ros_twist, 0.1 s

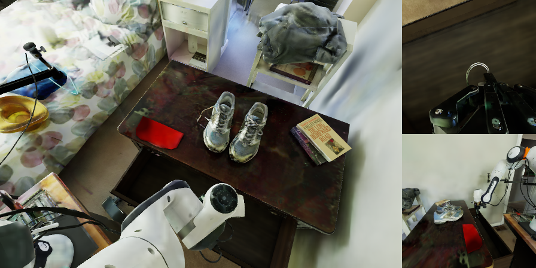R 463 -287 -100, -1 2 -100, 6 100 2, 2. Camera 378 -298 709, 35 30 -89, 66 -75 1

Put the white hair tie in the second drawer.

twist: {linear: {x: 0.001, y: -0.002, z: -0.123}, angular: {x: 0.00, y: 0.00, z: 0.00}}
gripper: {position: 0.000}
